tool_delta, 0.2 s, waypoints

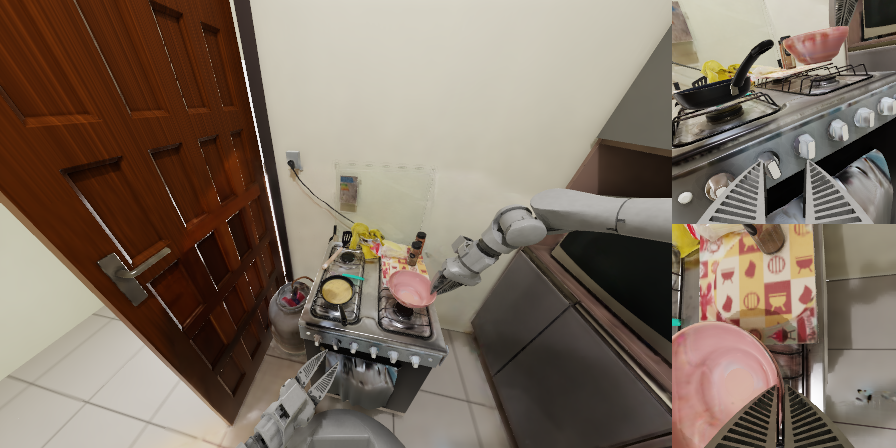R 345 557 448, -24 95 19, 94 28 -20, 4. L -17 689 287, 60 22 77, 75 21 -63, 39. Base. Camera 665, 0 53 85, 100 0 0

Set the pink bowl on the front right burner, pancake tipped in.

R497495499501501500496 L500500500500500500501 B500500500
